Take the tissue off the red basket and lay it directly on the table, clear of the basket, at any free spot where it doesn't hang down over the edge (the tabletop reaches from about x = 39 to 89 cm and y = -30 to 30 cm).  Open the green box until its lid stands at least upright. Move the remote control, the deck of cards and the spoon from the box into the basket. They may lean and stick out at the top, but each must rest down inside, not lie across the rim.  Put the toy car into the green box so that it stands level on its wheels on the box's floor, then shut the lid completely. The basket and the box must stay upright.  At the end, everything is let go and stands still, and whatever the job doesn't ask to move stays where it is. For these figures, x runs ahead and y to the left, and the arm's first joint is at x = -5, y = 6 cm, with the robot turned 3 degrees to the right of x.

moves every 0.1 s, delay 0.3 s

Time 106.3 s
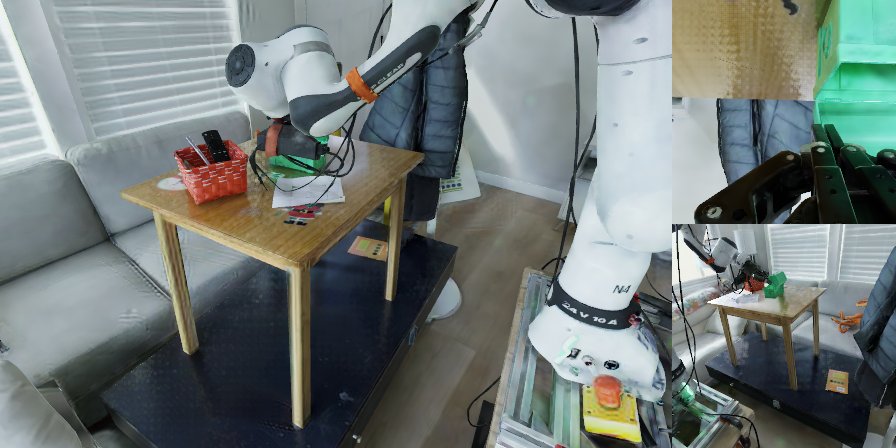C531 R489568474537554576410501543004e571490390

R503502498
R502502498
R502502499
R502502499
R502502499
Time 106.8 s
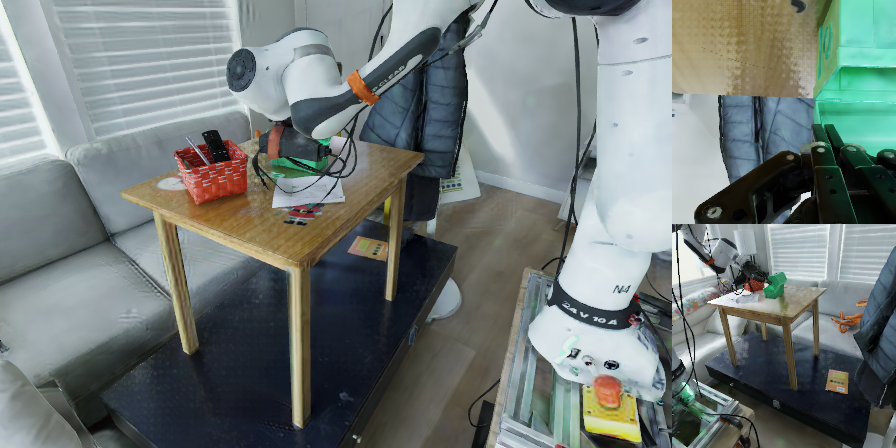C531 R490569474537552577410502543004e571490390

R502502499
R502502499
R501502499
R501502499
R500502499
R500502499
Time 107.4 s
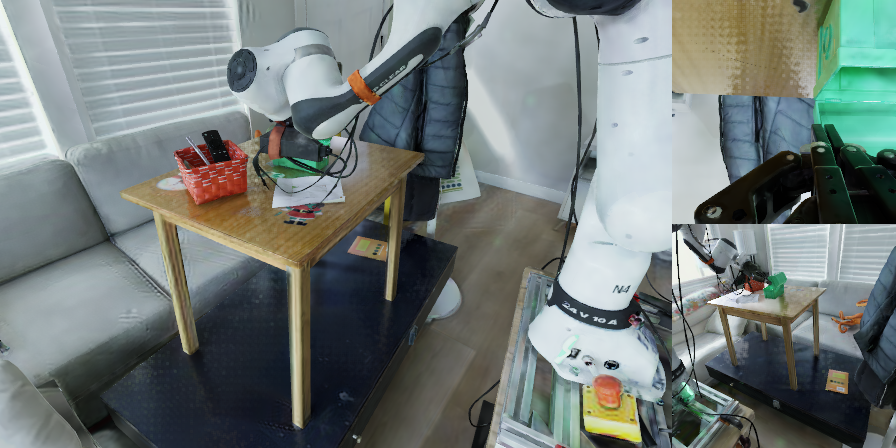C531 R490569474538552577410502543004e571489390

R500502499
R500502499
R500502499
R500502499
R499502499
R497499495498501501540
R495496490497501502540
R488486481489503507540
R480472475483504511540
R472453489476503515540
R466439506472500516540
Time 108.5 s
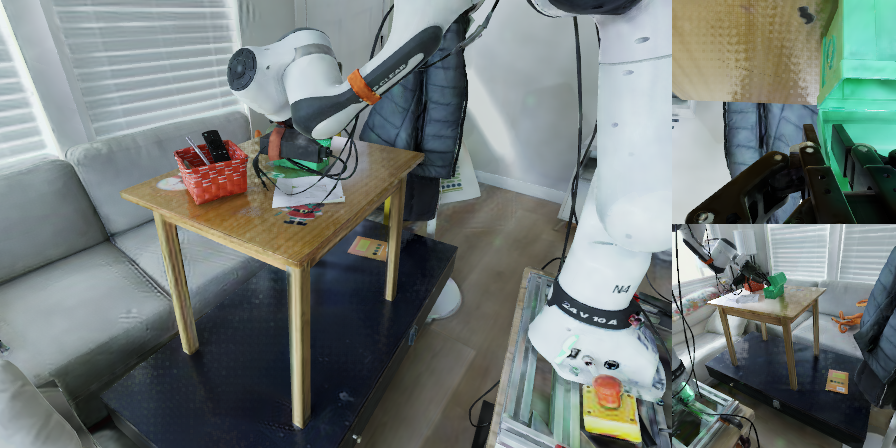C531 R491571471538557573411503545027e572489390

R474446538470498517540
R483461562470497517532
R493480578471497516522
R497492585472497515513
R493512573477497512500
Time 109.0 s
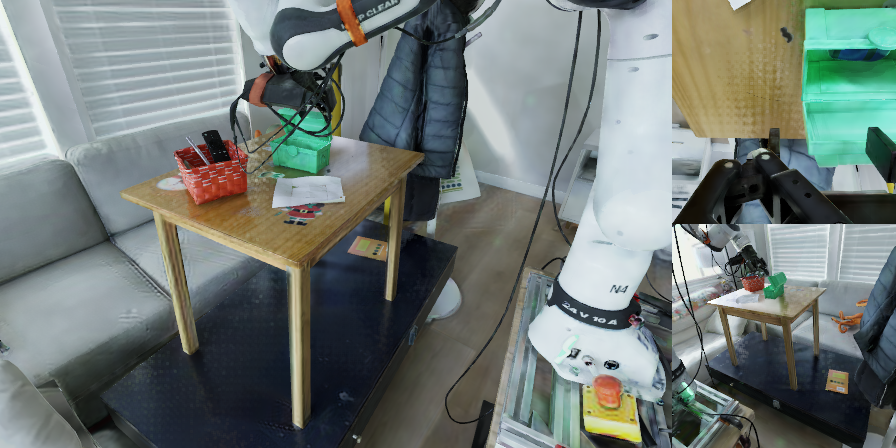C531 R485558469528583549413500549070e576488391

R488527560481496510500
R480532531486496507500
R474529510491496505500
R471515489496496503500
R471503477499496501500
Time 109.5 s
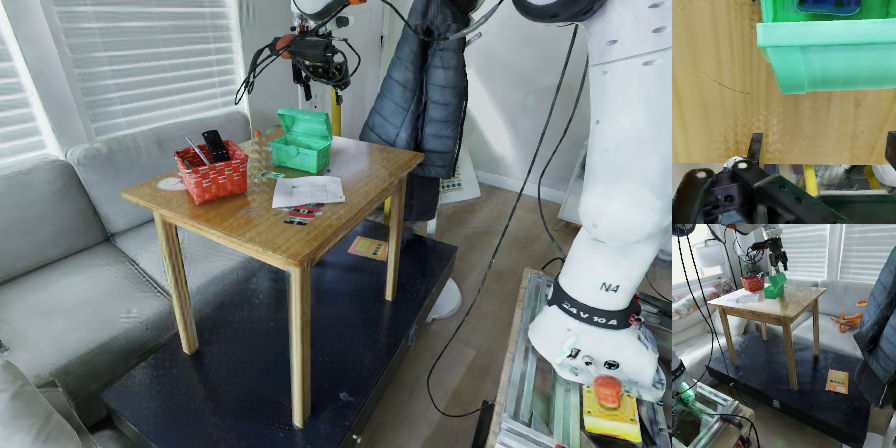C531 R488561494510598515413501550088e575493406

R472495470501496500500
R474494467
R484478471
R494463476
R506445483
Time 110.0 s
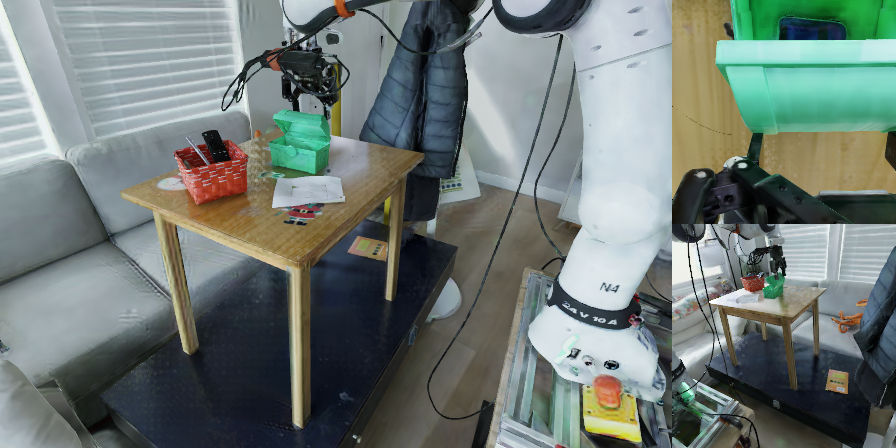C531 R478566486506599511412500547088e572496408

R511433488
R509447493
R505467497
R501486500
R500495502
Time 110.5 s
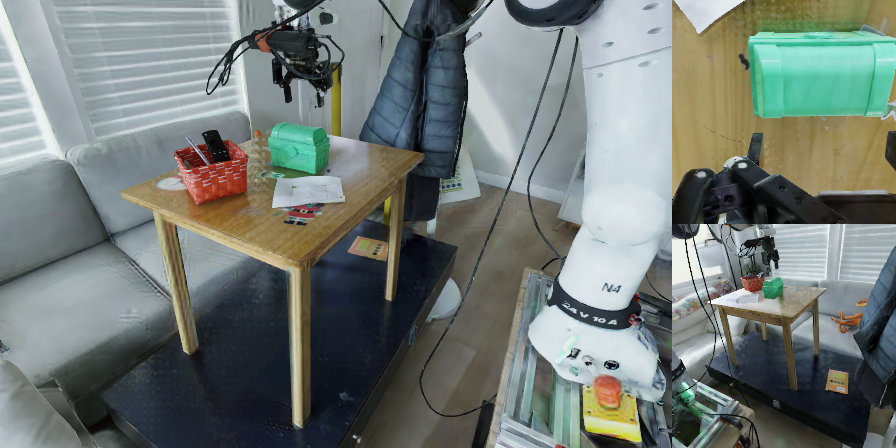C531 R477554479506599512412500547088e572494404

R499497503
R499497503
R498496504
R498497504
R499497505
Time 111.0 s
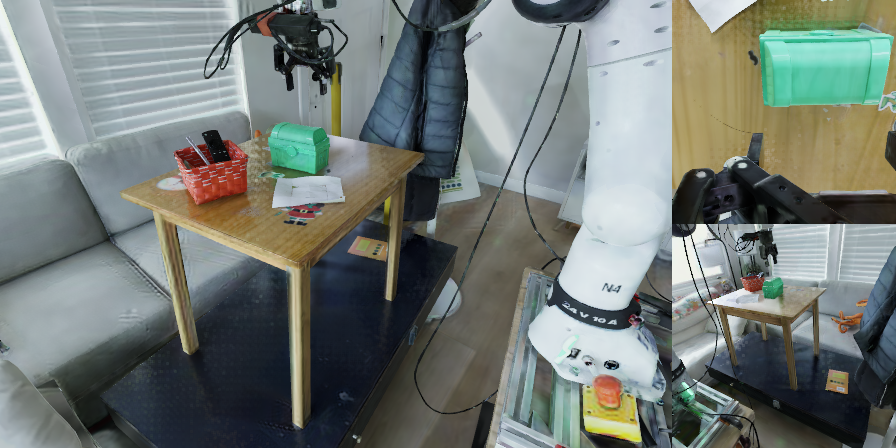C531 R479548477506599512412500547088e573493403

R500499505
R501499504
R502500502
hold
hold
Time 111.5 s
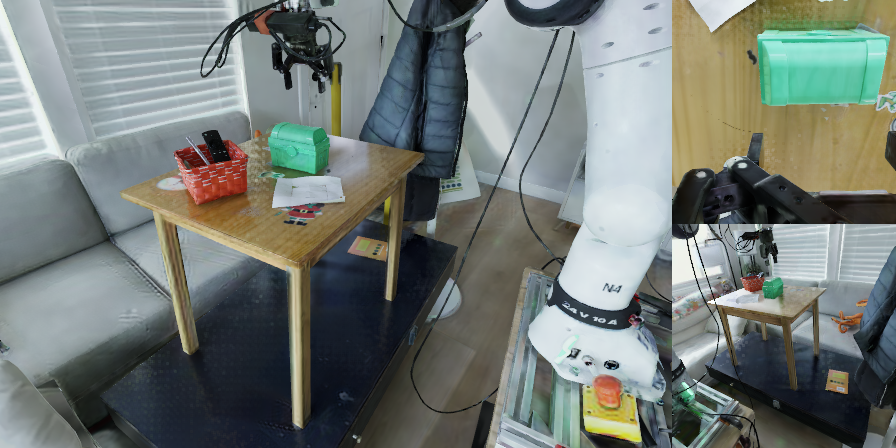C531 R478548478506599512412500547088e572494404

hold
hold
hold
hold
hold
